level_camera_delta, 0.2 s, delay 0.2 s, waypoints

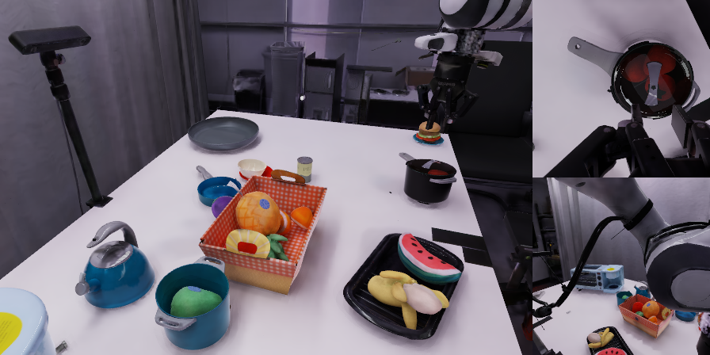R 411 321 802, -6 99 -9, 62 -3 -79, 34. Camera 511, 0 50 87, 100 0 0

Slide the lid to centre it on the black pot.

R505495498499502497500
